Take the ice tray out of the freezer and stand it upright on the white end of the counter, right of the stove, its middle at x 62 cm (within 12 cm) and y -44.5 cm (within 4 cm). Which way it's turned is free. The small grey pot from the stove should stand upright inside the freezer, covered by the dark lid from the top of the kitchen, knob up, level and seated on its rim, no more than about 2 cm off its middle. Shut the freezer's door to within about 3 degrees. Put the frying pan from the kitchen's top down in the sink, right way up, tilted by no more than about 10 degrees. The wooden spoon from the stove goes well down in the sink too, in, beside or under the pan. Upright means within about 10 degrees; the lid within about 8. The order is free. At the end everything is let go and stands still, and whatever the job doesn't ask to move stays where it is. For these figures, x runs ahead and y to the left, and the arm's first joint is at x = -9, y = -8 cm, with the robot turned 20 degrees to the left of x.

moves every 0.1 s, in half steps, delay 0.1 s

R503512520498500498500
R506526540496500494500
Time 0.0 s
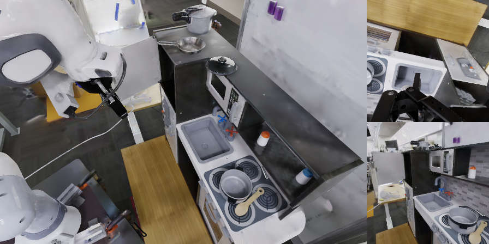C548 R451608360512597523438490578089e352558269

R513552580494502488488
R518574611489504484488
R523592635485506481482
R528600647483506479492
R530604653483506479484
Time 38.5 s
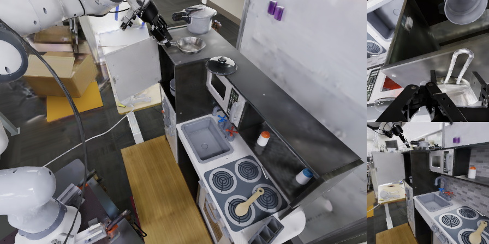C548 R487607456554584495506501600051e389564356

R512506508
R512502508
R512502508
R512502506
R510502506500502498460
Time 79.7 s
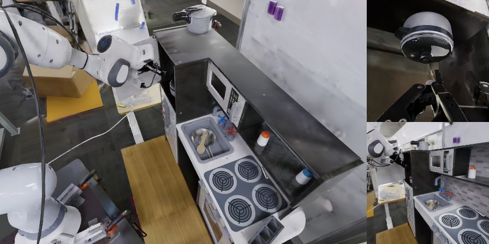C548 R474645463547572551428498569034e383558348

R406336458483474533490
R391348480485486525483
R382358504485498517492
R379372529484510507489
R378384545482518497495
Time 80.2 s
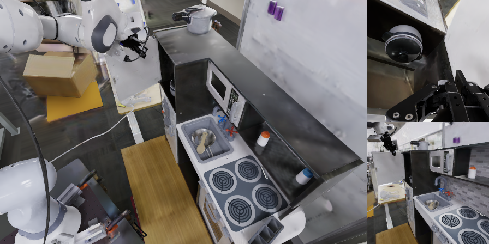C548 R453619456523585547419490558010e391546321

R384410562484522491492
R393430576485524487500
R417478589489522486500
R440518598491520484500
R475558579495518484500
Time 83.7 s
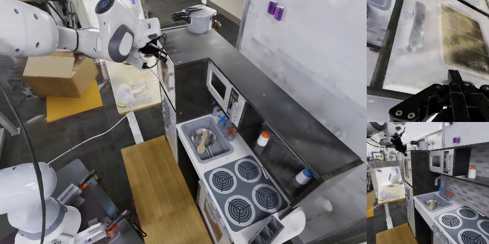C548 R480623450541579545426501567001e392547325

R475480469
R442460440496504504528
R407444413492504512528
R378434393487506525540
R360430385485506531540
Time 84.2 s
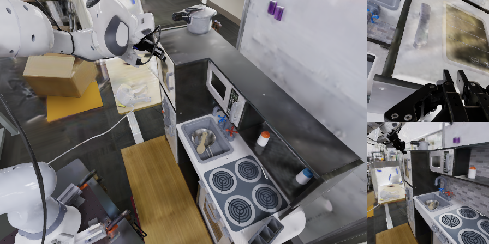C548 R477617445546580540430505571020e394546318

R374442399487504529540
R399460414489502522540
R434486438493500514540
R458508456494500508536
R471518469494500506526
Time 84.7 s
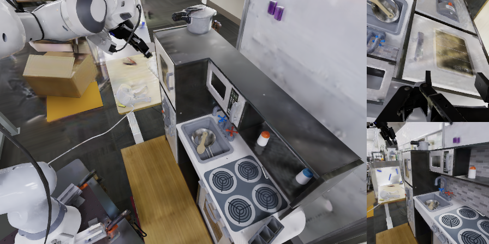C548 R462605433536587534432500573068e399545298

R475522473494500504517
R477520475494498502507
R477518477
R479512481
R483506487
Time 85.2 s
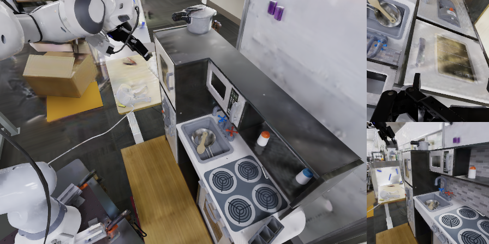C548 R460607431536588531432501573090e399545297

R488500492
R494500496
hold
hold
R504502504
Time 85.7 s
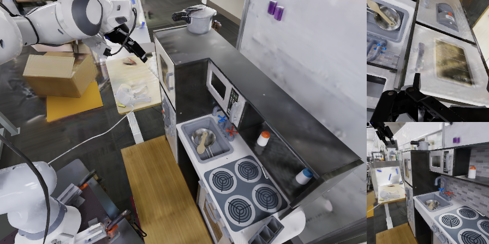C548 R458607429535588532431501573090e400546294

R504500504
R504500504
R504500504
R504500504
R504498504
R504498504
R504498504
R504498504
R504498504
R504498504
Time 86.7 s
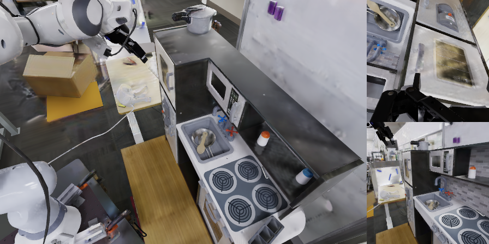C548 R458608429534588532431501573090e400546294

R502498504
hold
hold
hold
hold
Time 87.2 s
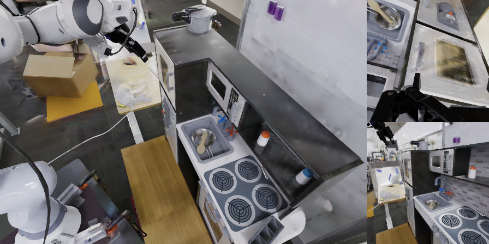C548 R458607430535588531432501573090e400546295

hold
hold
hold
hold
hold
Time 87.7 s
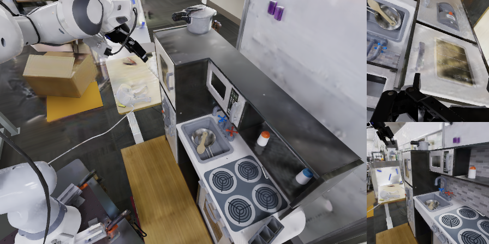C548 R458607430535588531432501573090e400546295

hold
hold
hold
hold
hold
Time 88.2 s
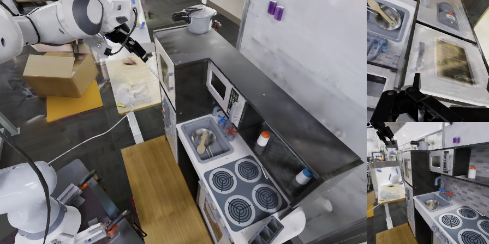C548 R458607430535588531432501573090e400546295

done
